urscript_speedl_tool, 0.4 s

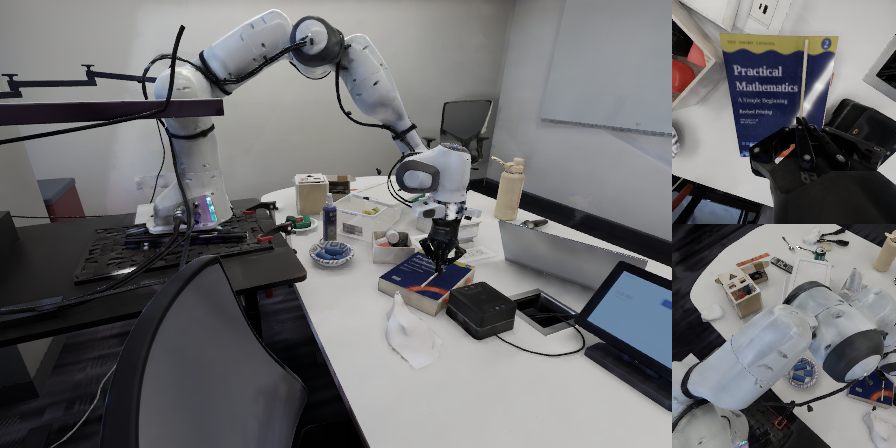R 289 508 866, 0 100 1, 75 1 -66, 4. Camera 580, 0 39 92, 100 0 0

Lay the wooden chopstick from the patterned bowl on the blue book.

speedl(in_tool([0.000, -0.001, -0.003, 0.00, 0.00, 0.00]), a=5)
rq_move(254)
